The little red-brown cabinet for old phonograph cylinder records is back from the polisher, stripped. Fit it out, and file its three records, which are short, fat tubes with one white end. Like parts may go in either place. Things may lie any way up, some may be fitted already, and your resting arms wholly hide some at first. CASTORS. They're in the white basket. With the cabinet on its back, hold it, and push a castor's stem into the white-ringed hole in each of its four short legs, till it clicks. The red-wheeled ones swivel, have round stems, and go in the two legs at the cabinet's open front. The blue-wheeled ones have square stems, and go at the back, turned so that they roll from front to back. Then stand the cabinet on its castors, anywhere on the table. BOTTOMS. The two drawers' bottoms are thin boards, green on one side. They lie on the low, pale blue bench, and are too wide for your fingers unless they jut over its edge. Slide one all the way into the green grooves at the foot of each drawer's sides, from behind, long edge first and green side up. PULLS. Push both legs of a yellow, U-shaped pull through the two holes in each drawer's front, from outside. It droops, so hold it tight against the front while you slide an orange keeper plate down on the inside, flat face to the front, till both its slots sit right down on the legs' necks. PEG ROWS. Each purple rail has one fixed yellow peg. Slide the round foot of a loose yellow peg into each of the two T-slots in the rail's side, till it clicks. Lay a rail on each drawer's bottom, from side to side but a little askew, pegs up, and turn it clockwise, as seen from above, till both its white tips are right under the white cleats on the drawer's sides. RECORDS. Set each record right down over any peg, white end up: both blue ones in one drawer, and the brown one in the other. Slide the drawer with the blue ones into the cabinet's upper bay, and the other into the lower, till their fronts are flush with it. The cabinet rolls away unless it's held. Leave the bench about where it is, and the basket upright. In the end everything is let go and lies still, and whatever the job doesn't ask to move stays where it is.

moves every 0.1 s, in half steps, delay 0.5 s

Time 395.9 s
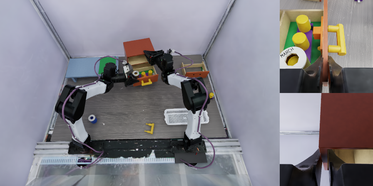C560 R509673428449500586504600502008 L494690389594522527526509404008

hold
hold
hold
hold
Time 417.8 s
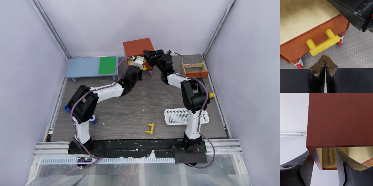C560 R509676428450505586506600498034 L496689408527530592595508469002

R500476500509500505500 L416554509465506514500
R500478500506500504500 L424546526468504512500
R500484500 L433530541473504508500
R500488500 L439510560480504505500
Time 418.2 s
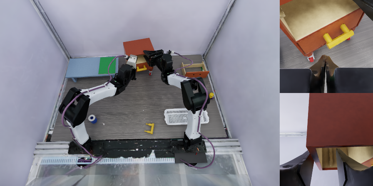C560 R509676428450505586506600498034 L485686408526534591595508470001

R500490500 L448516574480502505500
R500492500 L454540578475502507500
R500492500 L460554575473502508500
R500492500 L462556576473502508500
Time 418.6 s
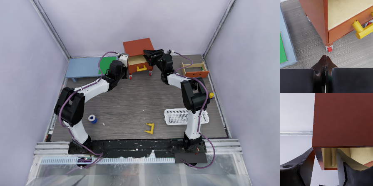C560 R509675428450502586506600501034 L471691411523546586595508470000

R500490500503500501500 L460552577475502507500
R500490500 L471546557478502505500
R510490484 L473546552478502505500
R520490467 L474548549478504505500
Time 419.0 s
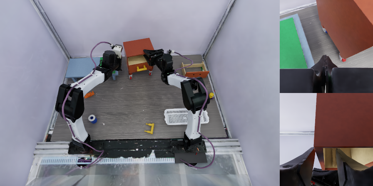C560 R509675428450502586505600501034 L463686423522548585595508471000

R528492450 L475542557480502505500
R535478440 L469548558479502503500
R539486441501502497500 L471554542477500504500
R539494445498502496500 L475554533479500503500
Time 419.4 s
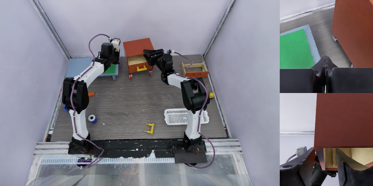C560 R509675428450502586505600501034 L458688435520553583596508472000

R550504460489508490500 L481550522481502502500
R560512473481514482500 L485546516486502502500
R571526483474518477500 L487544510487502501500
R578548484466520474500 L488542508487500501500
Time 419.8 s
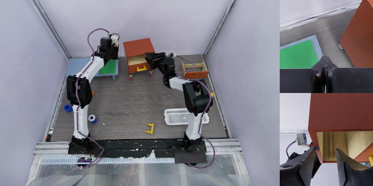C560 R512677422451503587505600499035 L456687445520554582595508471000

R570562486466518474500 L488542508489500500500
R577572485460522470500 L488542508489500500500
R585570484457524469500 L489544505489500500500
R567548483466520474500 L489544505489500500500
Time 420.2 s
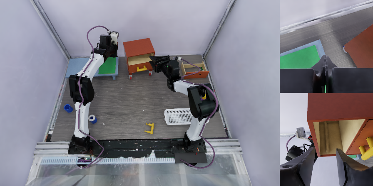C560 R519678417454509588507600494035 L454687449519557580595508471000

R576530488467522471505 L489542505489500500500
R579516491468526468505 L492528501492500501500
R593510493465530466506 L497510499
R602512489461532463500 L502492499
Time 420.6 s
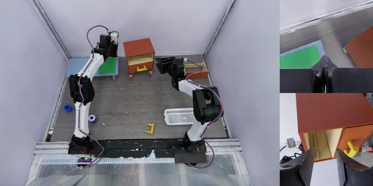C560 R530683415463526589516596478035 L454687449519557580595508471000

R610520485459534462500 L505484502
R610528481456534461500 L505484502
R608536477455534459500 L504490500
R607548475451532461500 L504494498
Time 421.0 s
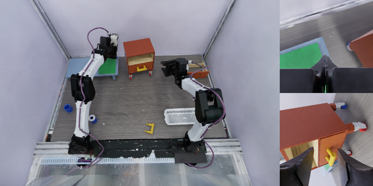C560 R539689414476545586523589460039 L452694450519561577595507471000

R609560475449532460500 L504496498
R610564472445532461500 L504496498
R608556473448532462506 L504496498
R607548474450532461506 L504496498
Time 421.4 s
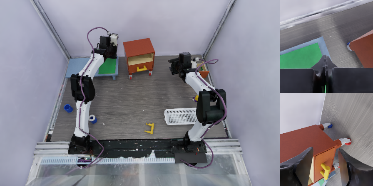C560 R552687415496558581527579445041 L452693450519561577595507471000

R607542474452530462505 L502496499
R606542472452530462500
R606540472450530463500
R606540472450532463500
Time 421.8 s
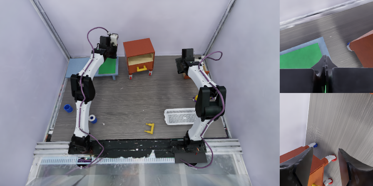C560 R565691415516571569528564428042 L452693450519561577595507471000

R599536471451530465500
R589534464455528468500
R579530460459524472500
R557518457468518477500
